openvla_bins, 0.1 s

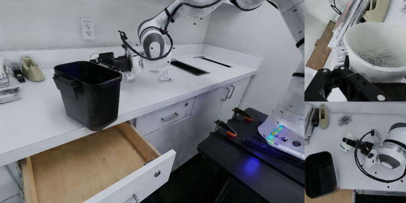R -259 -148 679, -98 15 -9, -2 43 90, 77. Camera 334, 11 -86 -50

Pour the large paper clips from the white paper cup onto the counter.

119 128 127 113 128 129 222
